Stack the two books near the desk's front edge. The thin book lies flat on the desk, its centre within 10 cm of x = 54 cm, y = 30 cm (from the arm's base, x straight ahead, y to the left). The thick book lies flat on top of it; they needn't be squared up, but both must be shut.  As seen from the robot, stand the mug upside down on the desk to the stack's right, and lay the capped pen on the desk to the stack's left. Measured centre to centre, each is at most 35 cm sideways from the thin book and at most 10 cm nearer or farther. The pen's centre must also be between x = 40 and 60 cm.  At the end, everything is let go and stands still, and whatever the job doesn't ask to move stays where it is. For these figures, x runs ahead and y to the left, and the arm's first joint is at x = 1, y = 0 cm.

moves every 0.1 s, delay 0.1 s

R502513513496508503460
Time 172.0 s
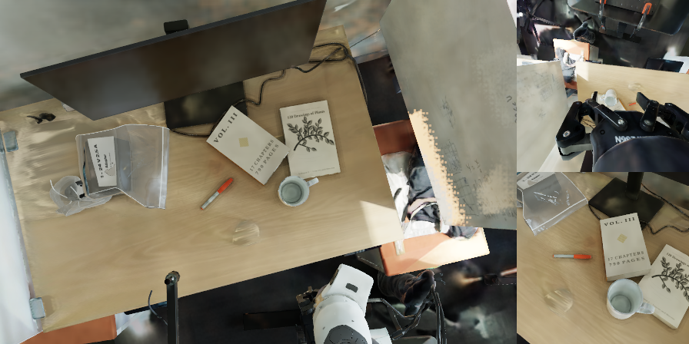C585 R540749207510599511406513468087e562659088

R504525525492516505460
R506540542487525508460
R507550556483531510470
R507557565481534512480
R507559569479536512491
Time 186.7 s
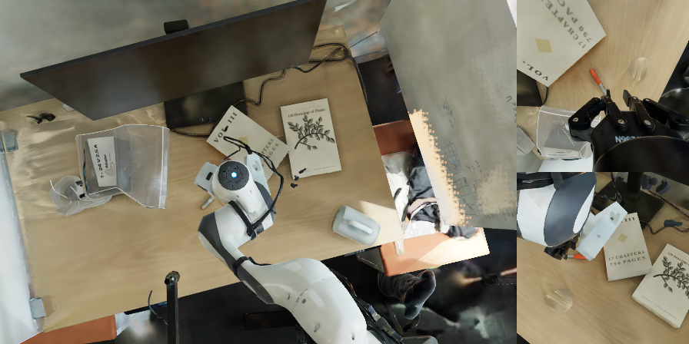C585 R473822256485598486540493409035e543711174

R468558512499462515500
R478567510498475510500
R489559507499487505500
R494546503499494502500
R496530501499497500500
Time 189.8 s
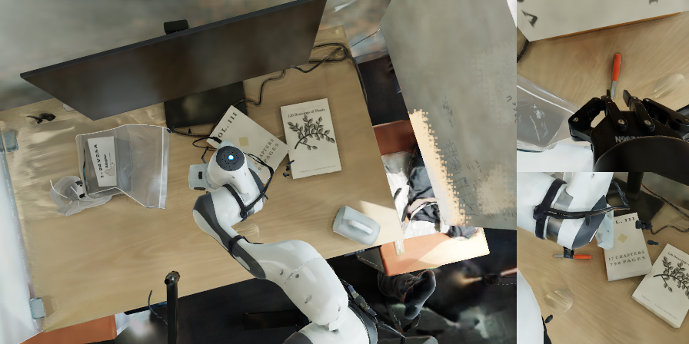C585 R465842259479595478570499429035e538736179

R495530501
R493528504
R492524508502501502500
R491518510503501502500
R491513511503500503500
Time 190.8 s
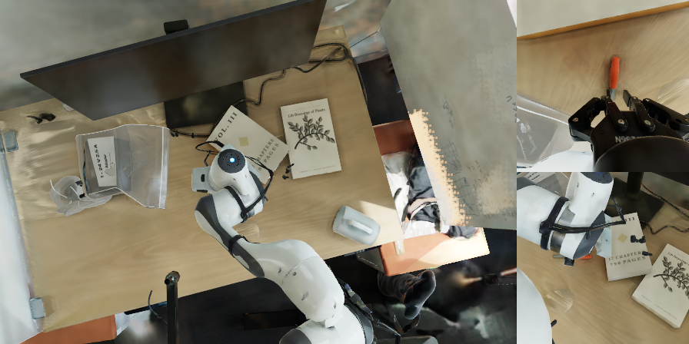C585 R465850257479595477570498429035e537741178

R495504509
R498503507
R500503505
R501503503
R502503501
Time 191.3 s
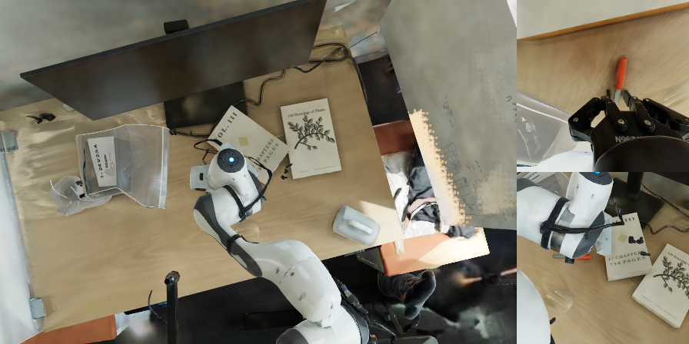C585 R463850259478595479569500428035e535744178

R502503499
R502503498
R502503498
R502503498500499500465
R502503498500499500465
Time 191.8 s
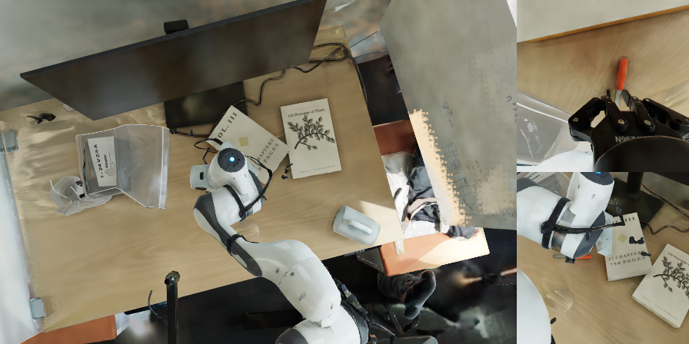C585 R463850259477595479569500428031e535744178

R502503498500499500468
R502504497500500499479
R502504498500500499489
R502504498500500499489
R502504498500500499489
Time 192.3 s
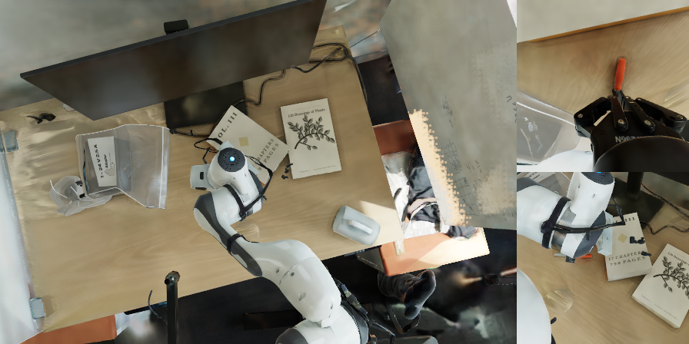C585 R463850259477595479569500428010e536743178

R502504498
R502504498
R502504498
R502504498
R500487496502498502490
R498470494503496505490
R487464479508490512490
R489464475507490511490
R482461459510485515490
R475466445512482518490
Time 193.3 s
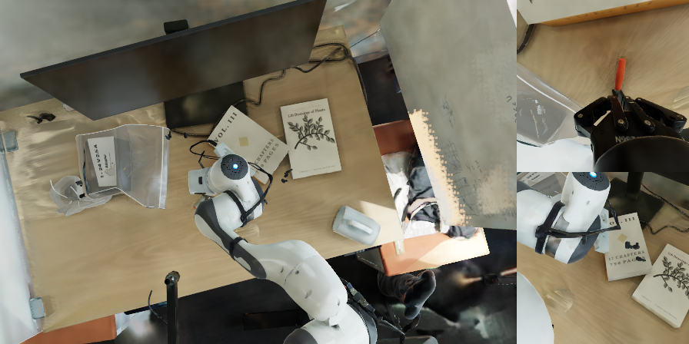C585 R457846259466593486573517434010e541737179

R467471432515479521490
R464478424515478521490
R463482421515479520490
R466491428513483516490
R467498436510486513490
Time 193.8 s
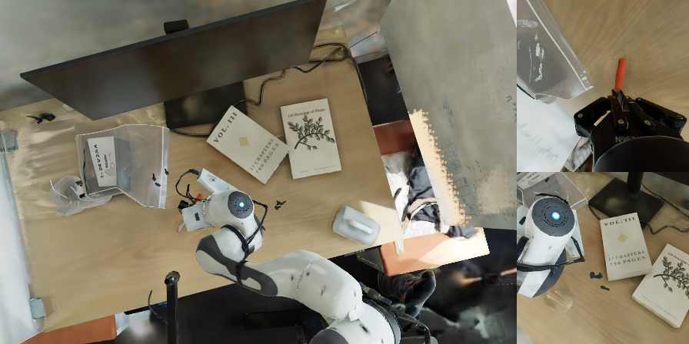C585 R441845238445583492577547457010e550730181

R477504455507491508490
R485507471504494505490
R493501486503497503490
R497496493502497501490
R499496493
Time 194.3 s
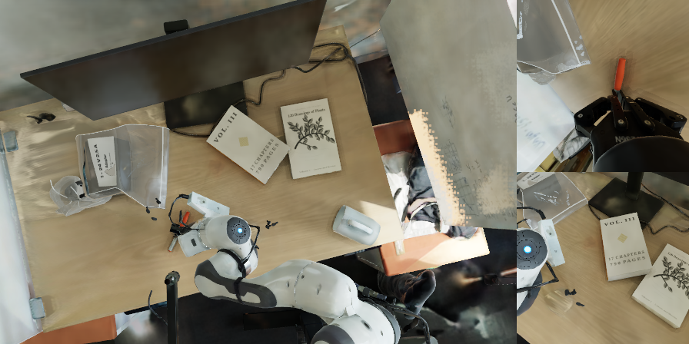C585 R435849229440580493576554464010e551733181

R499496493
R499496493
R499496493
R499496493
R499496493
R499496493500498500514
R499496493500498500514
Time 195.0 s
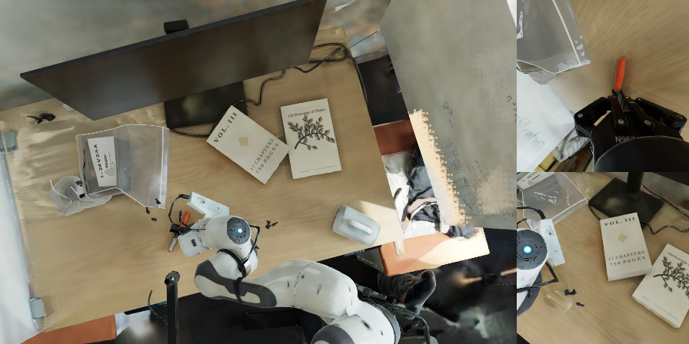C585 R435849229440580493576554465010e551733181

R499496493500498500514
R502498492500498500505
R503500492
R503500492
R503500492
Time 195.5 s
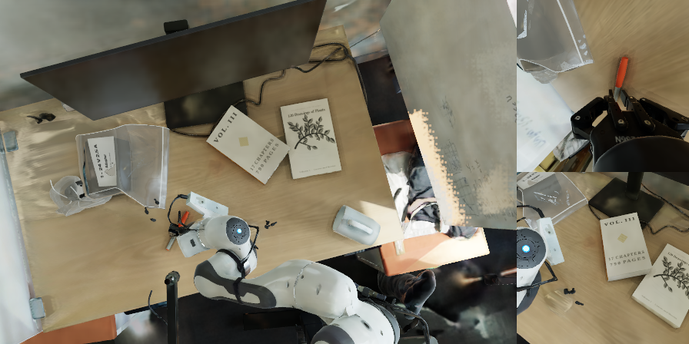C585 R434848229439579494576555466024e552731181

R503500492
R503500492
R503500492
R503500492
R512483494500497498500
R521466496501496498500
R540461502508487490540
R556456509515479482540
R567460513521472475540
R572466514525469470540
R573472514527467467540
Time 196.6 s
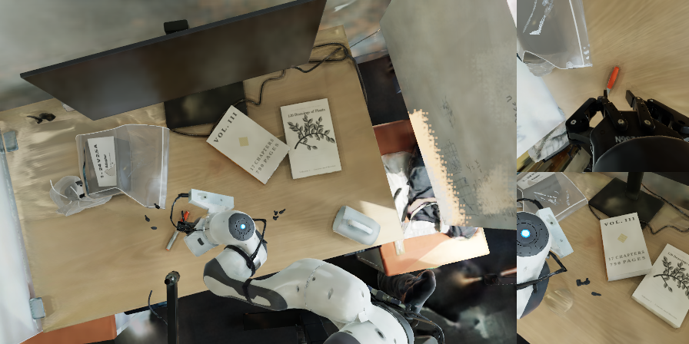C585 R449841235453588497588546493057e554721179

R572476514528467467531
R569476515528467467521
R569476516528467467511
R569475518528468467500
R568473519528468468500
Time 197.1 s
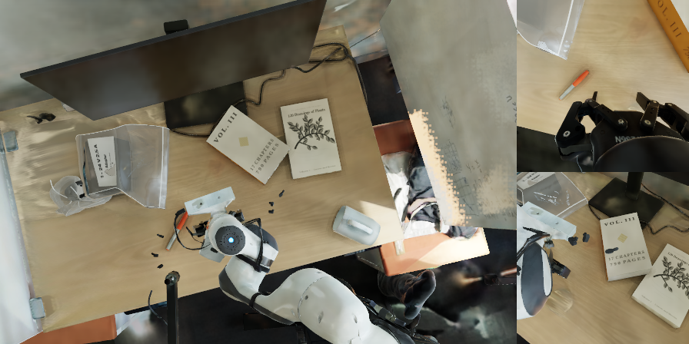C585 R472839244486597518591505542088e548705173

R564472521528469469500
R559470523528469471500
R554470525527470473500
R550470527527471474500
R546471530527471475500
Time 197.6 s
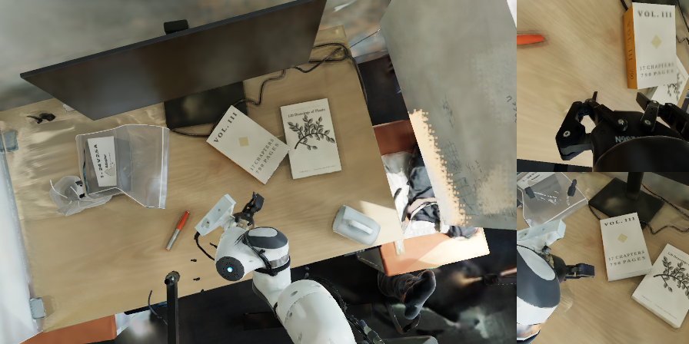C585 R494835257509586551557454568088e540698167

R543472532526471476500
R540472537527471476500
R537471542528471476500
R533477548528471476500
R529486551527471477500
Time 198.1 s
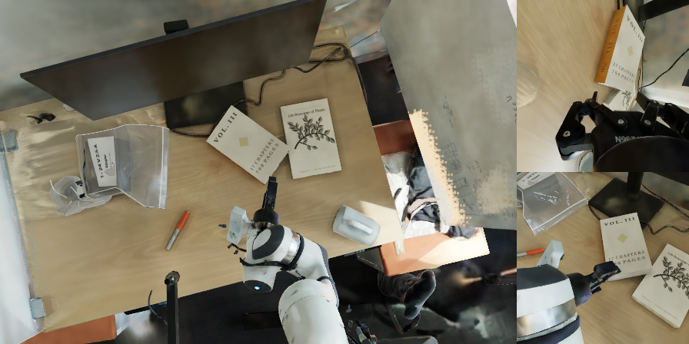C585 R511829272507560579506420560088e537698166

R518504544520479484500
R508519539513486491500
R498517526507493497500
R493509518505497501500
R492499511503499503500
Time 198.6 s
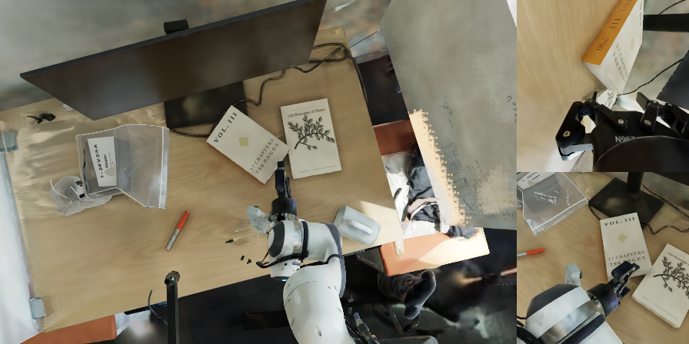C585 R518835283500546589480413545088e536706171

R493491508503499504500
R494488505502499504500
R495488503502500504500
R496490501501500504500
R498492500
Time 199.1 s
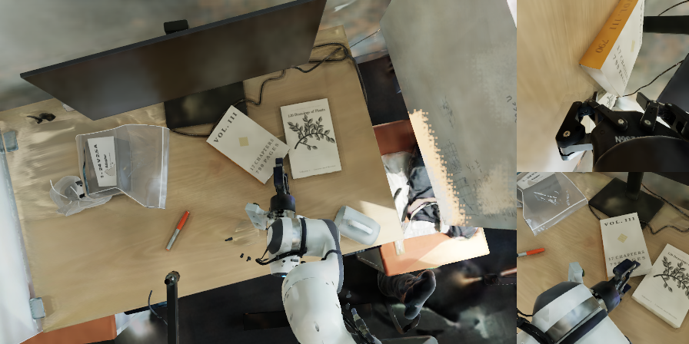C585 R516834286499545589481412544088e536708172

R499494498
R500496498
R501498497
R502499496
R503500496
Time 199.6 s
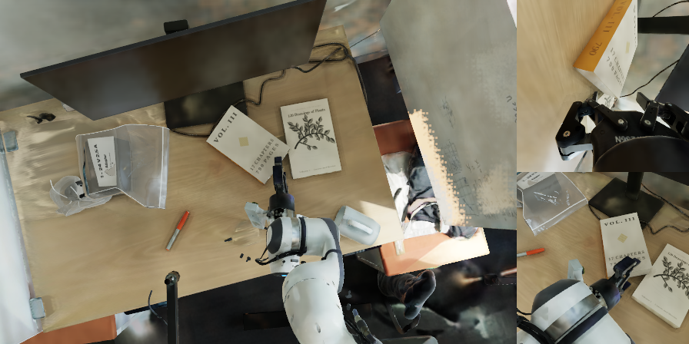C585 R515833286498544590483411543088e536708171

R502500497
R501500498
hold
hold
hold
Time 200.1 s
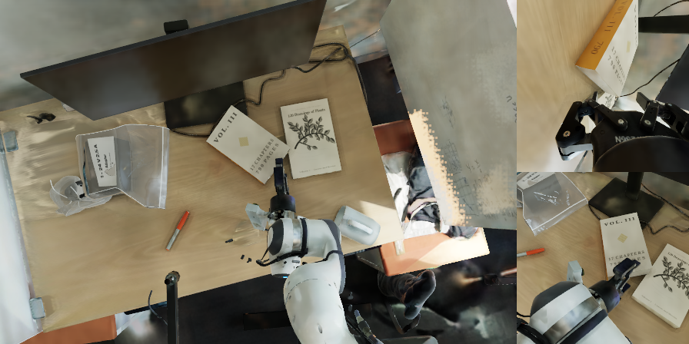C585 R516833285498545589483412544088e537707171

hold
R499507503
R498514505501500499500
R498518510
R498523515
R498522521
R498520527
R498517530
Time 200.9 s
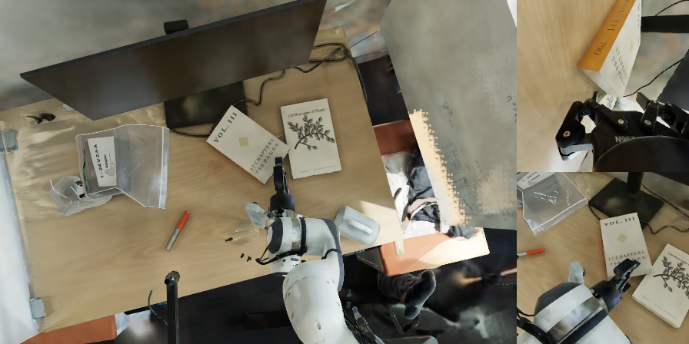C585 R516836287498543590483411542088e537711173

R498516530e494533509
R498515528e494531508
R498514525498500498500
R497513519
R496513513497500498500
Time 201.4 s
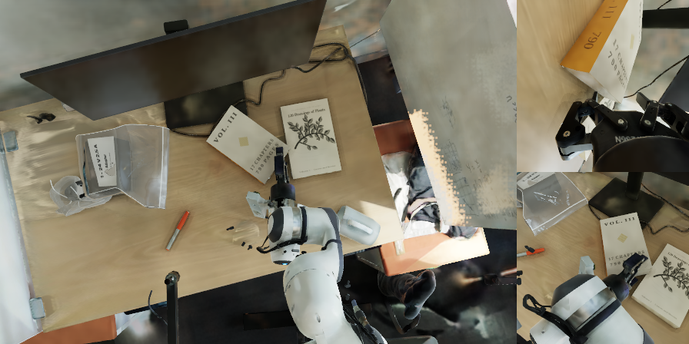C585 R517837295498542591483410541088e537716175

R494512509
R494511507
R494510507
R494510507
R494508507
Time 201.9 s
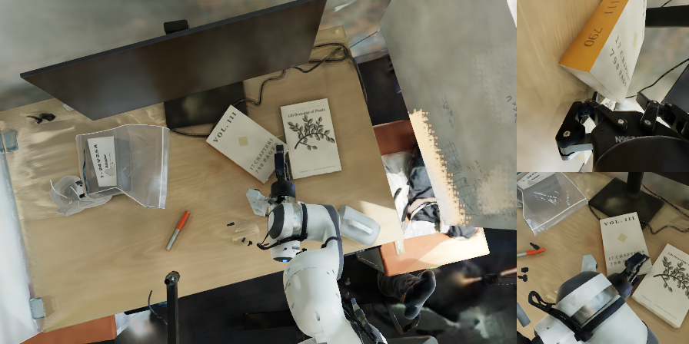C585 R516838296499544590483412543088e536718175

R496504506
R497500505
R500499503
R502499501
R502499500
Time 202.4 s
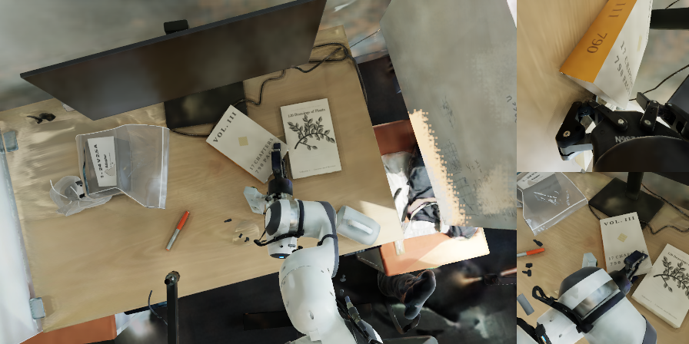C585 R515840297499545590482412544088e535721175

R502499499
R501499499
R501499499
R501499499
R501499499
R501499499
R501499499
R501499499
R501499499
R501499499
R501499499
R501499499
R501499499
R501494499
R501489499
R500489498
R500490498
R499492498
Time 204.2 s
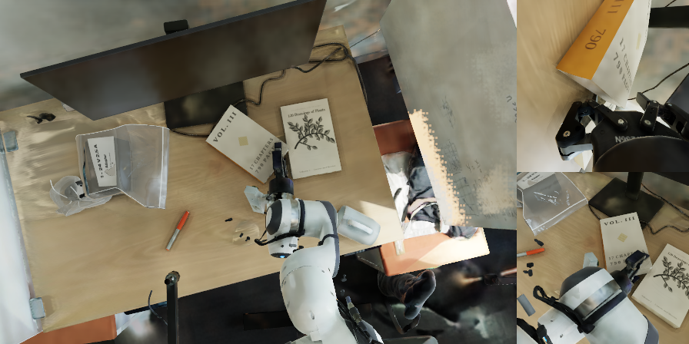C585 R516839298499544590482412544088e535721175

R499493499
R498496501
R498498504
R498499507
R498500509
R498501512
R497503514e496514502
R496503515e495516502
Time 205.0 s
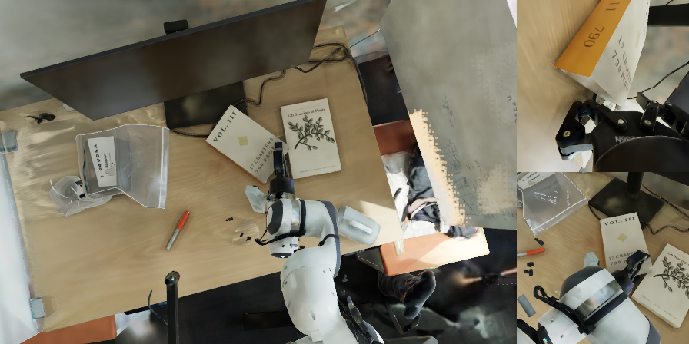C585 R516839298499545589483412544088e535720175

R496504516
R494504513
R493504511
R492504509
R492504508
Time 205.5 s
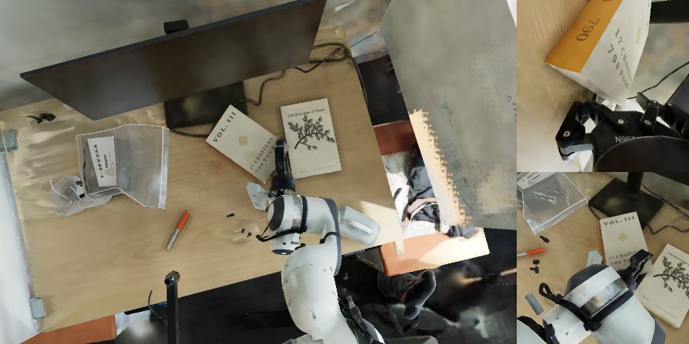C585 R517839300500545589483412544088e535722176

R492503508
R492503508
R492503507
R493502505
R494501503
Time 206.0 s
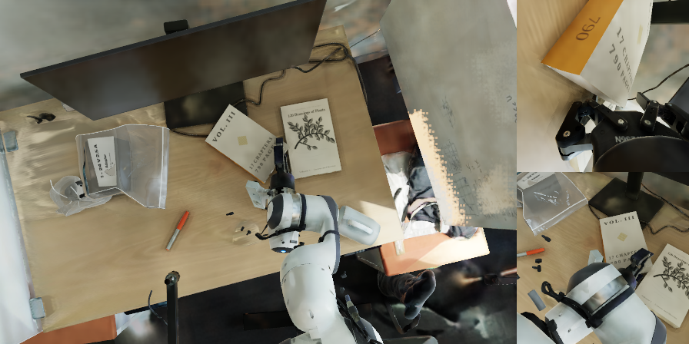C585 R516840302499545589482412544088e535724176

R497500502
hold
hold
R502499499
R502499499
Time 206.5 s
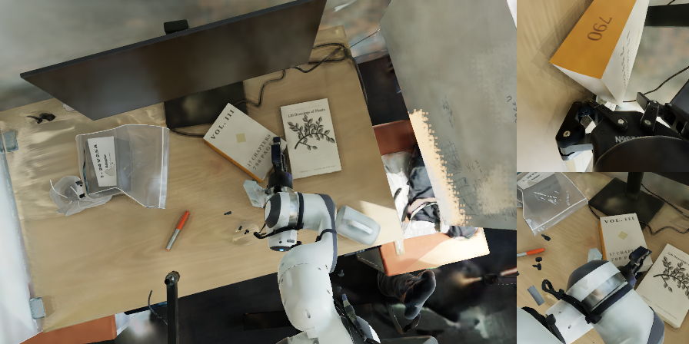C585 R515840302499545590481412544088e534725176

R502499499
R502499499
R502499499
R502499499
R502499499
R502499499
R502499499
R501499499
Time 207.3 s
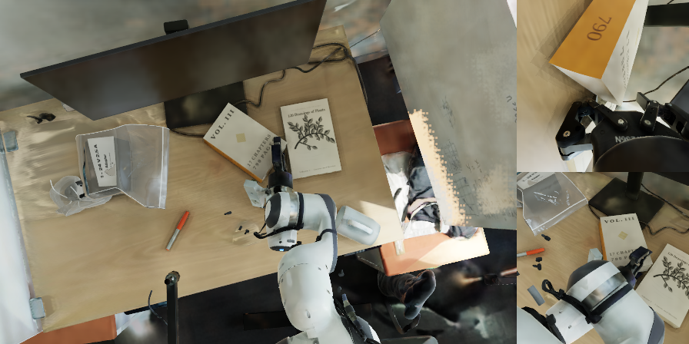C585 R515840302499545590482412544088e534725176

R501499499
R501499499
R501499499
R501499499501500500460
R501499499501500500460
R501498499501500500460
R499495502501500500460
R496491505502499501460
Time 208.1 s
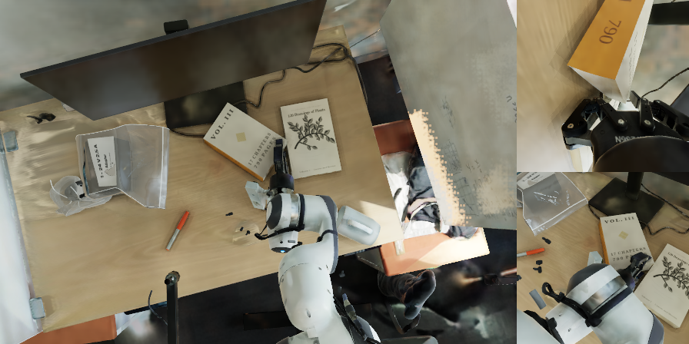C585 R516842301500546589482412545057e534725176

R495491506502499501460
R495491505502499501460
R495492505502499501460
R495492505
R495492505
R495492505
R495492505
R495485505510500503490
R495479505518501505490
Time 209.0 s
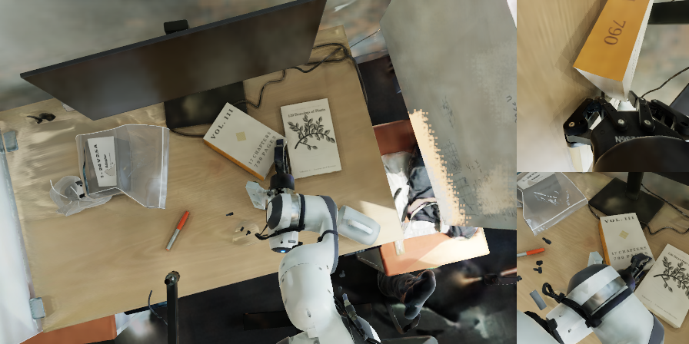C585 R517841301500544590482412543056e534725176

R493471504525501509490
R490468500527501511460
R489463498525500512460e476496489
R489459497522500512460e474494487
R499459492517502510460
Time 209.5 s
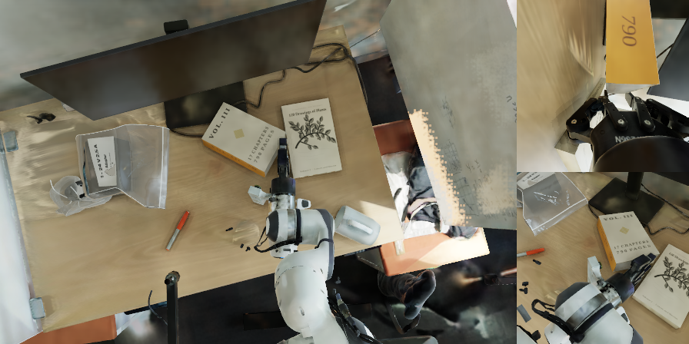C585 R517831303500513599494401513042e531724175

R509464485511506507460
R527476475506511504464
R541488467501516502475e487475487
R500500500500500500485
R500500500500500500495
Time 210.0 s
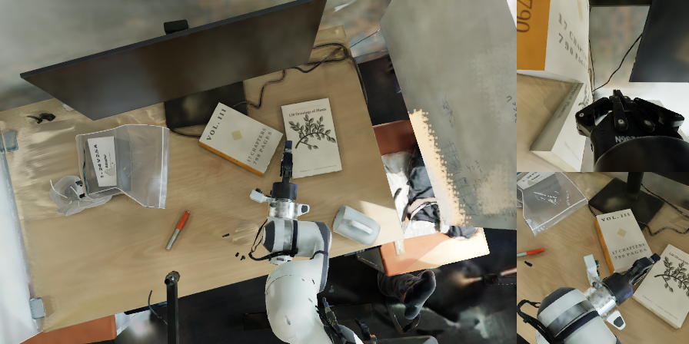C585 R523820299509502600501400502000e526720172

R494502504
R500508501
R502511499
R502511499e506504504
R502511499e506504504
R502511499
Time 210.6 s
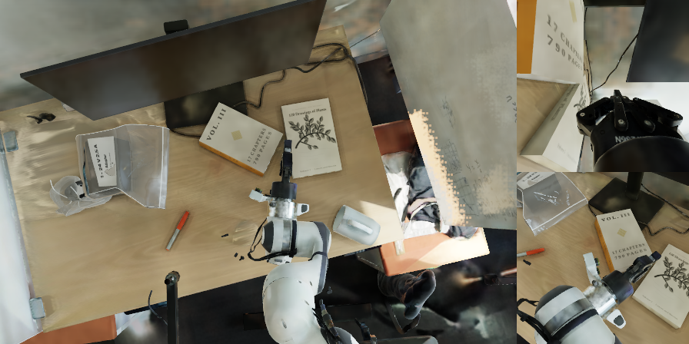C585 R521818300507500600502400500000e525719171

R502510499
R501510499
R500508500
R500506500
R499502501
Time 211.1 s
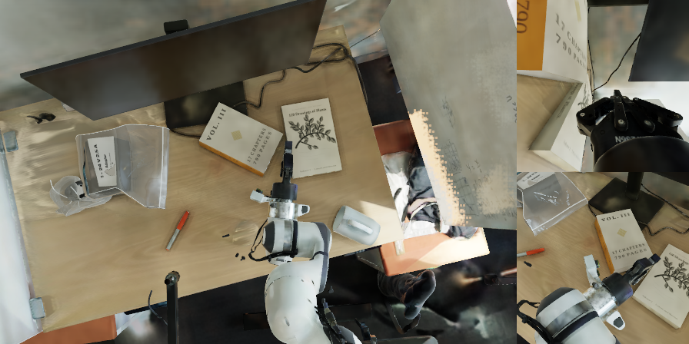C585 R521821299508502600502400502000e526719172

R499500502
R499499502
R499499502
hold
hold
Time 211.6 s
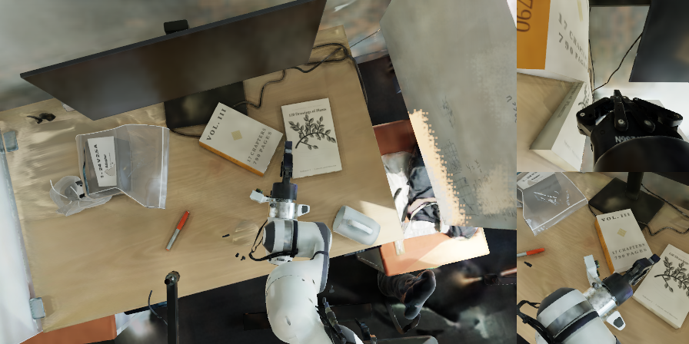C585 R521820300507502600501400502000e527719172

hold
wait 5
R506496484494506506540
R511491468489511512540
R518484448482518519540
R523475432478522524533
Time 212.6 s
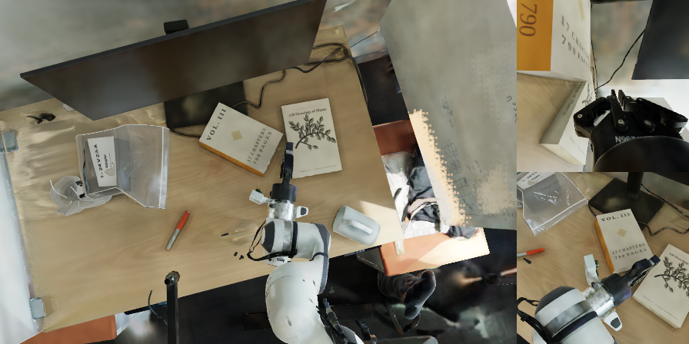C585 R522822297512507599507400507018e528716171

R524468421476525527523
R526466415475526528513
R525467412475526528500
R524470411476526528500
R521474412477527528500
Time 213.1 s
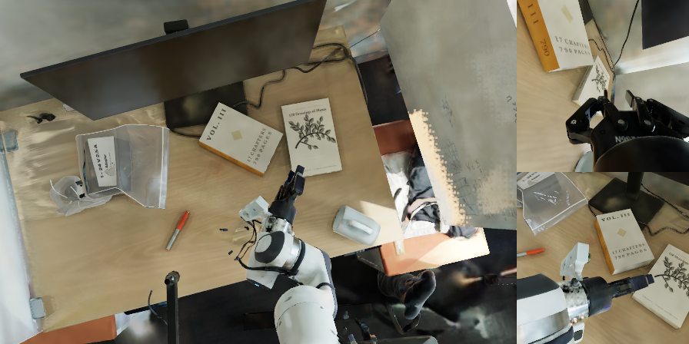C585 R529815274533546582547416527046e536691160

R518477413478528528500
R512480414479529529500
R508482416480530529500
R500485418481531530500
R494487419482533531500
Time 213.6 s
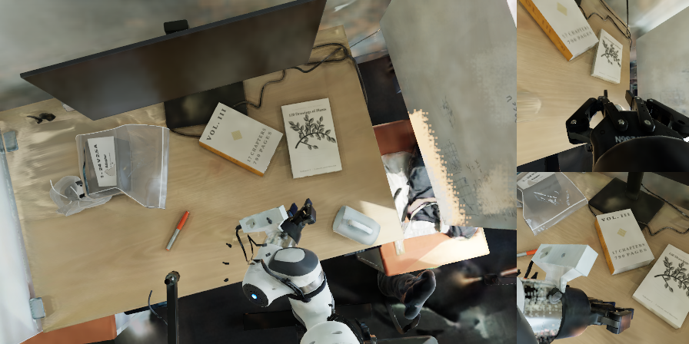C585 R531809249535577553583448522046e545675147

R484490424485535531500
R477493428487537531500
R473496438489539531500
R472498446491541531500
R475499461493543531500
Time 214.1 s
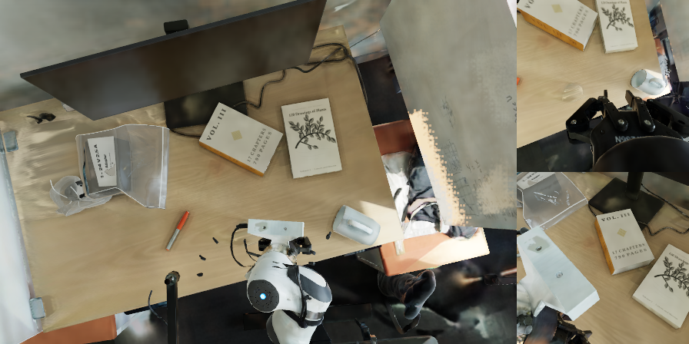C585 R520807229517595527598487485046e550668138

R477499473495546530500
R480500490497549529500
R481501502499552528500
R485502515500554526500
R488505524500556525500
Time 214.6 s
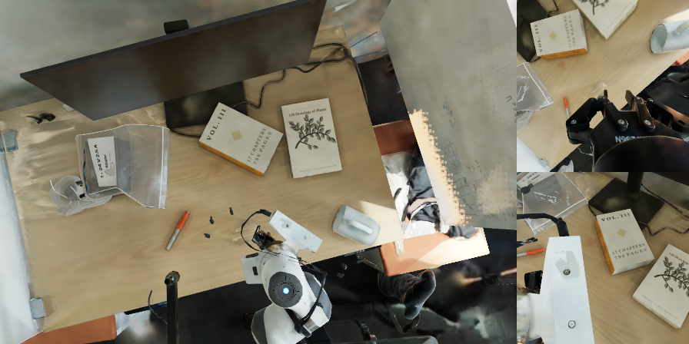C585 R510805229493597523573521435046e551668138

R495508534500557524500
R500509543500558523500
R511510553500559521500
R519511559500560520500
R524511561499560519500
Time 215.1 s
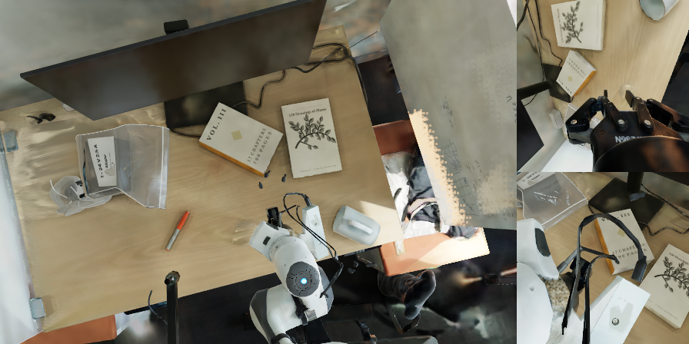C585 R511805246486593535508536407046e550672145

R525511561498560519500
R524510558496560519500
R523509556494560520500
R521510550491559521500
R519511546488558522500
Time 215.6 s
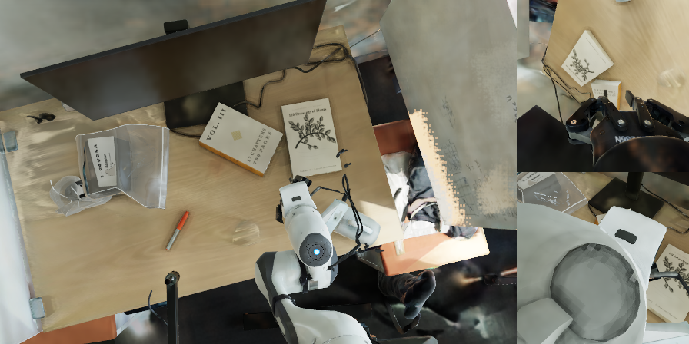C585 R521806266490591541443529423046e546679153

R510516541485555525500
R501521538483553527500
R489529534481549530500e493540532
R481536532480546532500
R472542530479543534500
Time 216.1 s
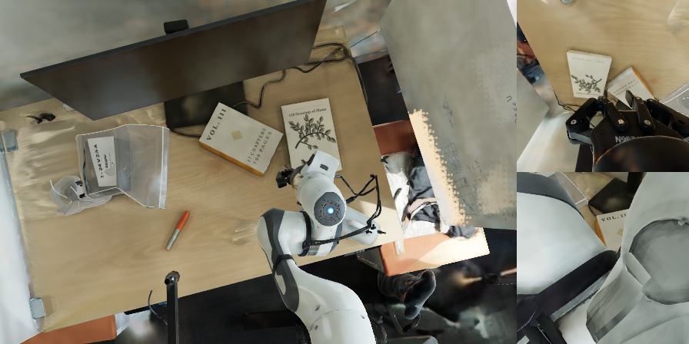C585 R524809281485593533404494474046e544689162

R466545529479540536500
R459549528479538537500
R456551527480536538500
R463552521484528531500
R470553515487520523500
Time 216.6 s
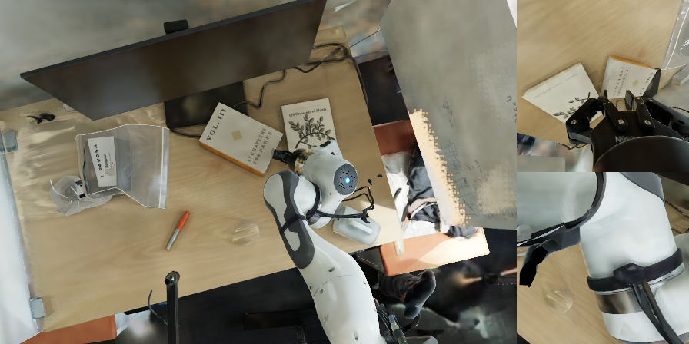C585 R513825292458587526417451527046e547707174

R478539509491512514500
R482523504493507509500
R484509501495504506500
R486501499496503505500
R488499496496502505500
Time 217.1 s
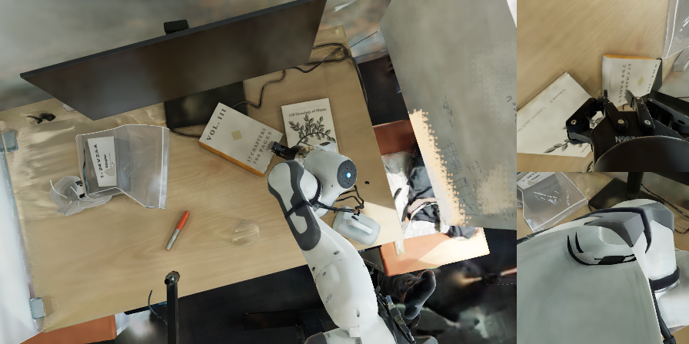C585 R510835295452584527424445536046e549719179

R489501493495502504500
R492503493496501503500
R495504495497501501500
R497503497
R499503498
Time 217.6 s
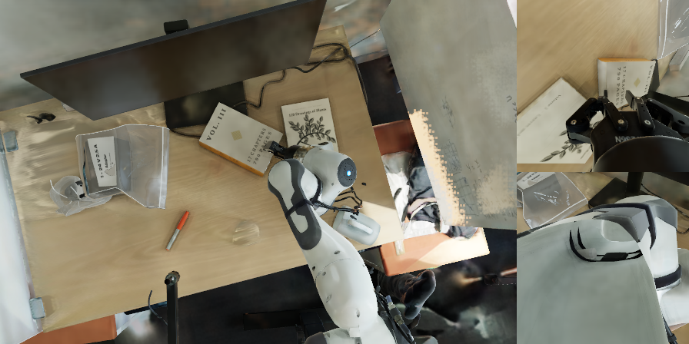C585 R508835294449583525427444539046e549719179

hold
hold
hold
R502500501
R502500501
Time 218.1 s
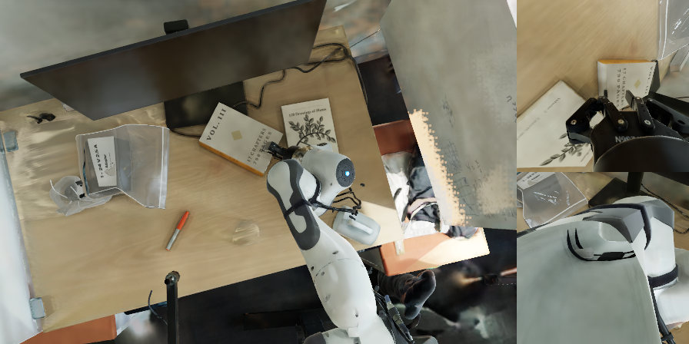C585 R507835294449583524427444540046e549720179

hold
hold
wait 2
R500508500
R500516500501499501500
R500522500
